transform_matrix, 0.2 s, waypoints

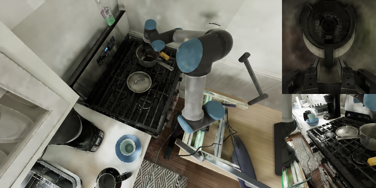R 564 -354 99, 10 -10 -99, 71 70 0, 33. Camera 297 397 967, 16 -39 -90, -92 -39 0
matrix: -0.696 0.711 0.102 0.564 0.704 0.703 -0.100 -0.354 -0.143 0.002 -0.990 0.099; gripper: 0.033

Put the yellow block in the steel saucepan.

matrix: -0.695 0.711 0.110 0.565 0.702 0.703 -0.110 -0.354 -0.156 0.001 -0.988 0.129
